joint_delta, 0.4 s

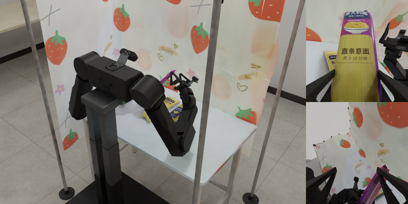R joints -18 16 20 -89 -86 46 23, 427 -55 303, 31 77 56, 88 0 -48, 99. L joints -1 -23 -17 109 59 -7 -29, 397 91 146, 69 -71 -16, -52 -64 57, 77. Camera -909 -1002 1225, 63 53 -56, 64 -76 0

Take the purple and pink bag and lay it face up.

R507509497492496486504501 L487498493590342705348459
